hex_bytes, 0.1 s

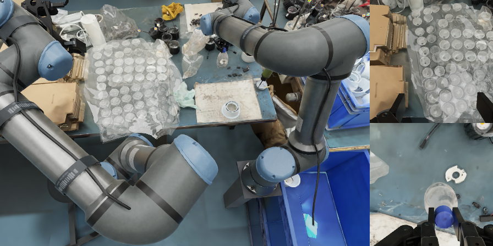R 191 820 852, 0 100 0, 91 0 42, 24. L -389 531 534, -4 87 49, 100 0 10, 88. Camera 961, -1 89 46, 100 1 0

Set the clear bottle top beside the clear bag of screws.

7F77F5803800800800C55800800800800800800000
